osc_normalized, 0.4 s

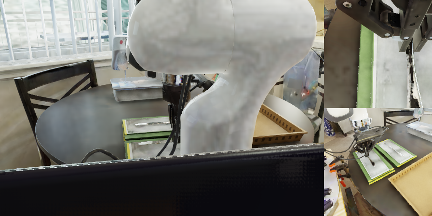R 348 -11 63, -1 -1 -100, 100 1 -1, 12. Camera -407 143 433, 93 -14 -34, -15 -99 0

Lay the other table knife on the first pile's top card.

[-0.009, 0.000, -0.032, 0.000, 0.000, 0.000, 1.00]
